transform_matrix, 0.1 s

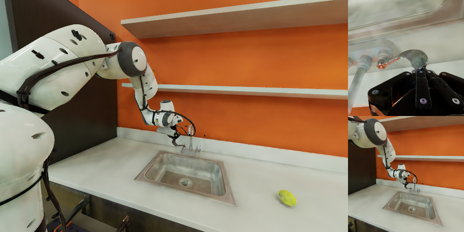R 766 -133 206, 43 -10 -90, 22 97 0, 0. Camera -94 -348 539, 95 25 -15, 27 -96 5
matrix: -0.873 0.224 0.433 0.766 0.201 0.975 -0.098 -0.133 -0.444 0.001 -0.896 0.206; gripper: 0.000

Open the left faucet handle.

matrix: -0.873 0.214 0.438 0.718 0.189 0.977 -0.099 -0.147 -0.449 -0.003 -0.893 0.212
